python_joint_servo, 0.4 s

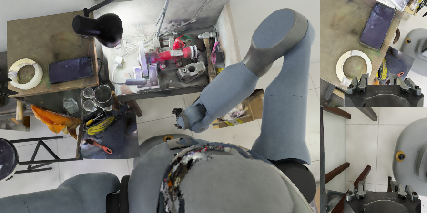R joints -143 -76 64 128 -94 30 -32, 228 -36 290, 15 19 -97, -98 -10 -17, 55. L joints 67 70 10 -91 -89 -17 73, 339 476 705, 10 -23 -97, -90 -43 1, 46. Camera 117 52 1249, 19 -2 -98, -13 -99 0
right.servo_j([-2.498, -1.320, 1.119, 2.236, -1.641, 0.529, -0.564])
right.gripper.move(0.055)
left.servo_j([1.165, 1.225, 0.169, -1.588, -1.550, -0.296, 1.281])
left.gripper.move(0.046)

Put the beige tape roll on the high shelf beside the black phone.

right.gripper.move(0.056)
left.servo_j([1.154, 1.226, 0.175, -1.592, -1.548, -0.299, 1.284])
left.gripper.move(0.048)
